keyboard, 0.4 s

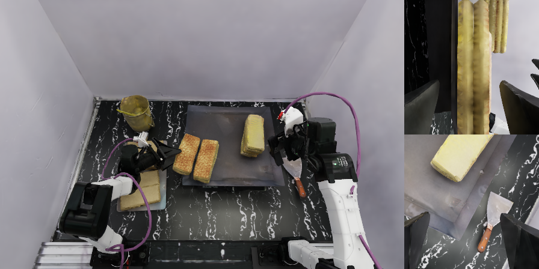R 294 680 392, -24 65 72, 87 -19 46, 88. L -86 850 438, 76 20 61, 23 -97 3, 74. Camera 985, 2 85 53, 100 -3 0

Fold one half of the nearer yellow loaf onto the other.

L> d11 f3 w1 x7
